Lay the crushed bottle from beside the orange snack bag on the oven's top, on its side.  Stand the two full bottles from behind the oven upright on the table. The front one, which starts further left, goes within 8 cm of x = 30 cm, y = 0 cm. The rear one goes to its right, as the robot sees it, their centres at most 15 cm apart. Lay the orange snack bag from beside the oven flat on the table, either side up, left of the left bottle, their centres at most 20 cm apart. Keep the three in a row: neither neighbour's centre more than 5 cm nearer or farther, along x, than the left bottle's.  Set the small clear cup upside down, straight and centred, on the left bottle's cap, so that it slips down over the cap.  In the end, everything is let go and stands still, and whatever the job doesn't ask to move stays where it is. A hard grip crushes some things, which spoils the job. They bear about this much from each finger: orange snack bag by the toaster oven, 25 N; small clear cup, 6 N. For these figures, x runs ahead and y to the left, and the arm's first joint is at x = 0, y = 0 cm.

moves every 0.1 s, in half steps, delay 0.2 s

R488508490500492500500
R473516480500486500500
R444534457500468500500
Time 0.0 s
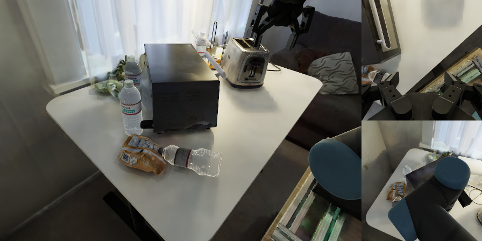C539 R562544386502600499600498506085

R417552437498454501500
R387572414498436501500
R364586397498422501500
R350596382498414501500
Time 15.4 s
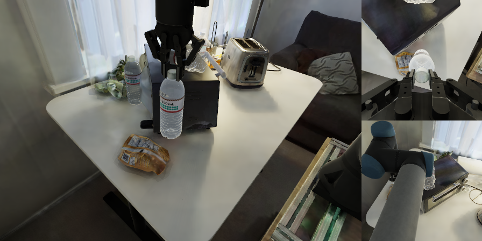C539 R499554359501600500591499459025

R724514554
R724516558
R720522566
R715528570
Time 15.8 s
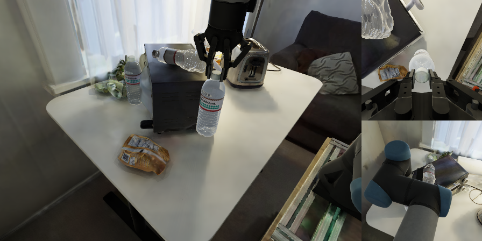C539 R526556365501600500591499459025

R693538568
R672546562
R633560549
R603572537
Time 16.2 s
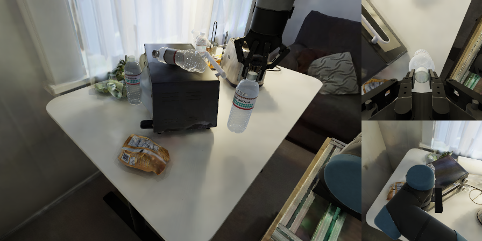C539 R549559373500600500591500459025

R567570525
R540564515
R522548509
R510534505
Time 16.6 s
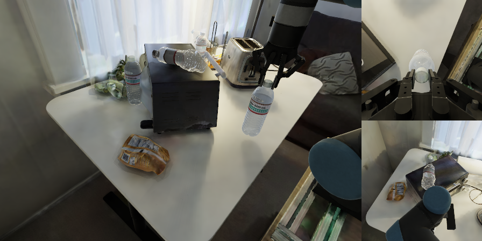C539 R565568379501600500591499459025

R505518502
R501510502
R501502502500502500535
R501500502500502500535
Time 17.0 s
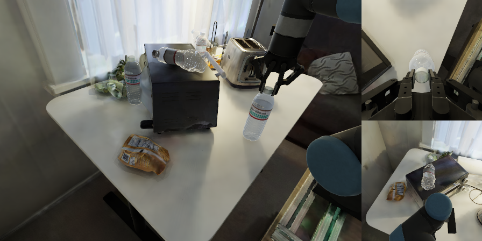C539 R567573380500600500591500459025

R500500500500502500535
R500498500500500500535
R500498500500500500526
R500498500500500500512
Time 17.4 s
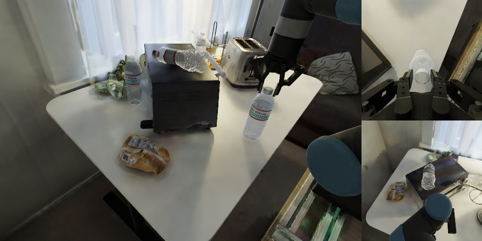C539 R567573380500600500591500459041

hold
hold
R500480500
R500460500
R496444500500504500500
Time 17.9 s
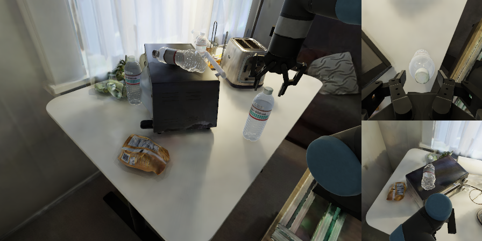C539 R567573380500600500591500459060

R490434497502508499500
R471434490503516497500
R451436482503524497500
R423450471504530494500
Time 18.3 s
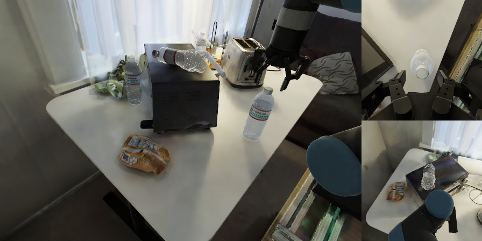C539 R567568380501600500590499457060

R403464461504534494500
R368482448505540492500
R341498437505544492500
R316512429507548491500
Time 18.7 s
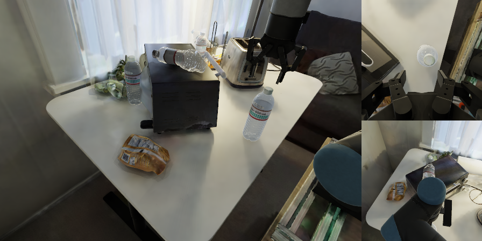C539 R559561377503600501585498447060

R299522423507550491500
R290530422509550488500
R284536422509550488500
R281542425509552488505
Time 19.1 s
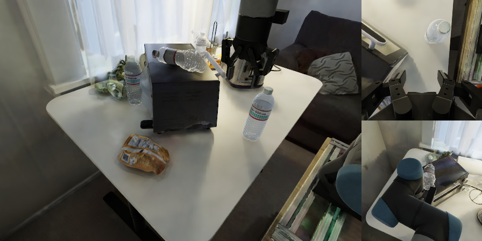C539 R539562369507600502573496431060

R280546428507552491505
R278550435507552491505
R278554441507552491505
R277562450507552491500
